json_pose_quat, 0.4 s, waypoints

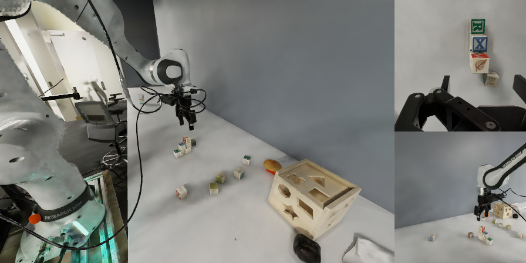R 495 67 150, 1 -3 -100, 0 100 -3, 87. Camera 163 -496 450, 52 73 -45, 81 -59 -4
{"arm": {"position": [0.495, 0.067, 0.150], "rotation": [0.007, 0.000, 1.000, -0.017], "gripper": 0.087}}

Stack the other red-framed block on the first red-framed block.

{"arm": {"position": [0.494, 0.073, 0.148], "rotation": [0.000, -0.003, 1.000, -0.004]}}
